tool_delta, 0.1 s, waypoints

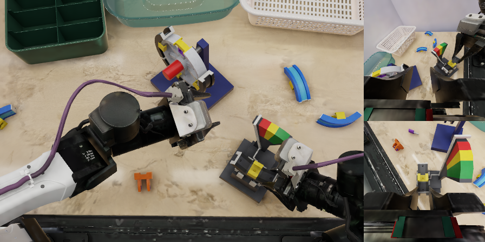R 170 741 140, -71 54 46, 55 1 84, 30. L 45 634 245, 91 18 37, 33 23 -92, 49. Camera 848, -1 94 33, 100 1 0

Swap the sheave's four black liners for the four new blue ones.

R512497489501501499486 L499491476507508494501
